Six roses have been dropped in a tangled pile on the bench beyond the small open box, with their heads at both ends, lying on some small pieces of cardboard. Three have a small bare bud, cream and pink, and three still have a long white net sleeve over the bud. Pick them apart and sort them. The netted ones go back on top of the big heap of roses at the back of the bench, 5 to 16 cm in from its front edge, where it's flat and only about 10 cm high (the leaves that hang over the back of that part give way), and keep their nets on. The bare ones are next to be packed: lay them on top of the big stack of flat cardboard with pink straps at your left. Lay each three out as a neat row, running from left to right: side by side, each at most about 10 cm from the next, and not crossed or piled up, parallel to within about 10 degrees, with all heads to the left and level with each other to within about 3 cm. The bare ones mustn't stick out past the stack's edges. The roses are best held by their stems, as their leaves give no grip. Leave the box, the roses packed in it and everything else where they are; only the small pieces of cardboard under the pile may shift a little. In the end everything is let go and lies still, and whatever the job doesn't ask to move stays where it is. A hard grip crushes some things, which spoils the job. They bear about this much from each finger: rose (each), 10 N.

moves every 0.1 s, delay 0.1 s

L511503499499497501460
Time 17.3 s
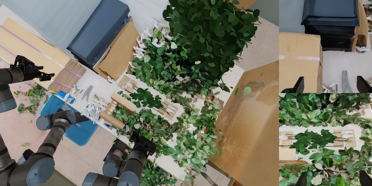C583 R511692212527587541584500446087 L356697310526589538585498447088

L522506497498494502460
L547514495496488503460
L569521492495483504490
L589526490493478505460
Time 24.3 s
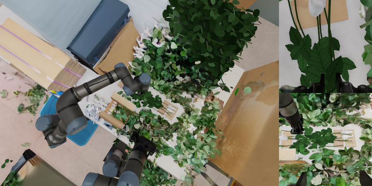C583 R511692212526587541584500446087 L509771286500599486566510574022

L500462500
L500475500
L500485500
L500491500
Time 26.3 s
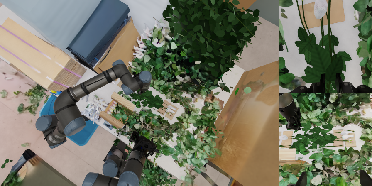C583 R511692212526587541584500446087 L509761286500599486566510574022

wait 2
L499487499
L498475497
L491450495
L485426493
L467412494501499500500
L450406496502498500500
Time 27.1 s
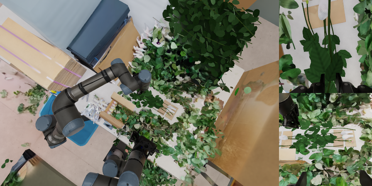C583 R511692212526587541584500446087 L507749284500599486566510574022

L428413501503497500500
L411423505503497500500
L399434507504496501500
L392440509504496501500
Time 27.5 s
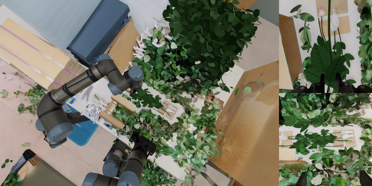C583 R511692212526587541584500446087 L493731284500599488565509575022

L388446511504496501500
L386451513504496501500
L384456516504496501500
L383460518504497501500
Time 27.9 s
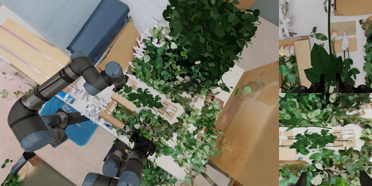C583 R511692212526587541584500446087 L463715288500600492562506578022

L382466522504497501500
L381471525504497501500
L381477528503497501500
L380481530503497501500
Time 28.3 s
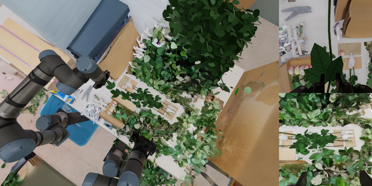C583 R511692212526587541584500446087 L435707294499600495560504580022

L381486533503497501500
L381489535503497501500
L382492538503497501500
L383494540503497501500
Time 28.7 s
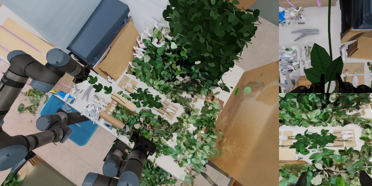C583 R511692212526587541584500446087 L407703302499600498558503581022

L384496544503497501500
L385497546503498501500
L386499550
L388500553
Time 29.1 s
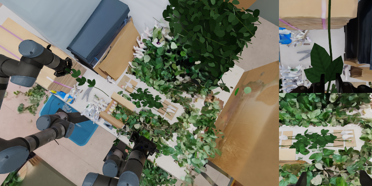C583 R511692212526587541584500446087 L379702314498600500556501583022

L390501557
L391502560501499500500
L393504563
L394504566
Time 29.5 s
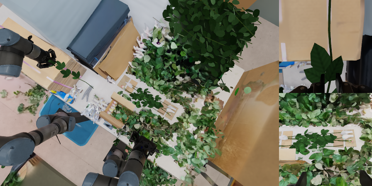C583 R511692212526587541584500446087 L353703328498600501556500583022

L395505568
L396505569
L396506570
L396506570
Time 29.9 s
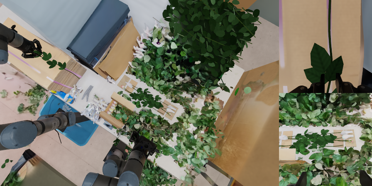C583 R511692212526587541584500446087 L328704344498600501556500583022

L396506570
L396506570
L403509565
L410512561
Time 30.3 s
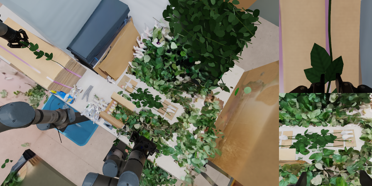C583 R511692212526587541584500446087 L303705361498600501556500583022

L430523547
L447533535
L465539523
L477541514
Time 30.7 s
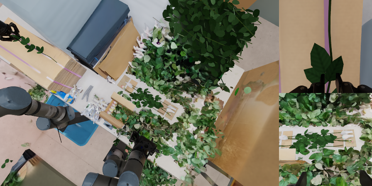C583 R511692212526587541584500446087 L289709372498600501556500583022

L487537507
L492532503
L496522501
L498515500
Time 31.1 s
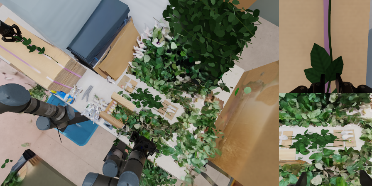C583 R511692212526587541584500446087 L284719374498600502556500583022

L499509500500500500513
L499506500500500500513
L499504500500500500513
L499503499500500500513
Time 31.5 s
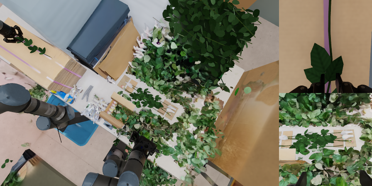C583 R511692212526587541584500446087 L284721375498600502556500583027

L499502499500500500507
hold
hold
hold
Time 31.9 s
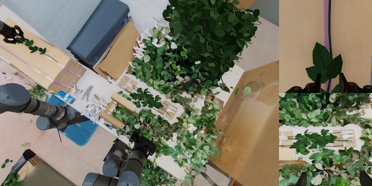C583 R511692212526587541584500446087 L284721374498600501556500583034

hold
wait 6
R500509508499506501460 L501491500
R500517516497511502460 L501482500
R500537533494524505460 L501462500
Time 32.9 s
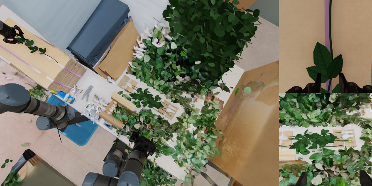C583 R511693213527587541583501444087 L284720374498600502556500583034

R500555548492535507490 L502444500
R500570561491545510460 L502430500
R499580570490551512466 L502421499
R499585575491555513480 L502430499
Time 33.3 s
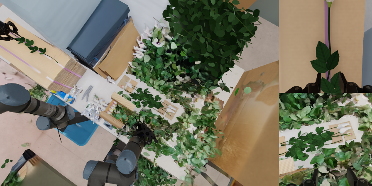C583 R511706225530592526562501422047 L284706374498600502556500583034

R498587579492557515485 L502441499
R498589580494558516487 L502460500
R498590581496559517495 L502476500
R498591582498559517500 L501488501
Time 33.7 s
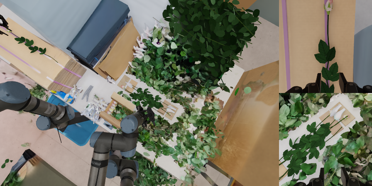C583 R510727244525597506519501402031 L284692374498600502556500583034

R499591582500559517500 L501495501
R499589581502558517500
R499588579504557516500
R499575568505549514500
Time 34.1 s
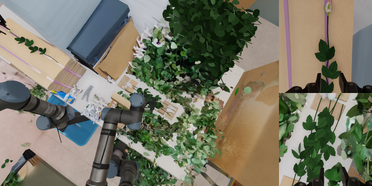C583 R510746262513599497476501403031 L285691374498600502556500583034

R499562556505541511500
R500542538503528507500
R500526524502517504500
R500514513501509502500
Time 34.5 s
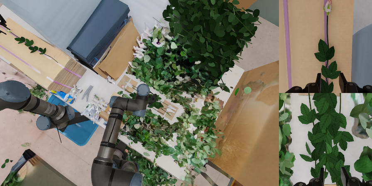C583 R509762277502600498442500418031 L285691374498600502556500583034

R501507506501504501500
R501503503
R501502502
hold
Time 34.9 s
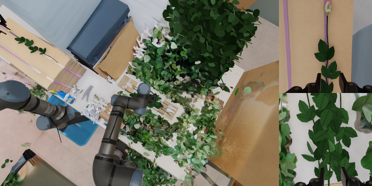C583 R509764278502600499439500421031 L285691374498600502556500583034

hold
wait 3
R501506499499500501500
R502513500497500502500
R504528500495500503500
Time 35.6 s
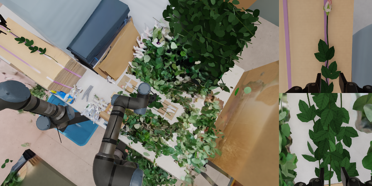C583 R509765278501600499439500421031 L285691374498600502556500583034

R506541500493500505500
R506548500493500505500
R505550499494500504500
R503547498495500503500
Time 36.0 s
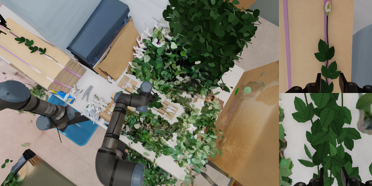C583 R511773278498600494439494421031 L285691374498600502556500583034

R501544498497500502500
R500536497
R499530497
R499524497
